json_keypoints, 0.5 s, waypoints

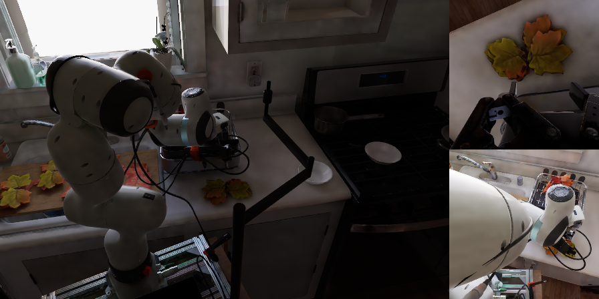R 225 -380 124, 3 -23 -97, 57 81 -17, 77. Camera -635 10 936, 71 -35 -61, -44 -90 1
{"arm": {"points": [220.5, -352.1, 240.6, 197.0, -418.9, 132.2, 252.3, -340.3, 115.6]}}

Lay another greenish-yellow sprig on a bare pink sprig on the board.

{"arm": {"points": [200.9, -332.7, 179.7, 165.7, -393.6, 71.0, 217.9, -313.4, 52.8]}}
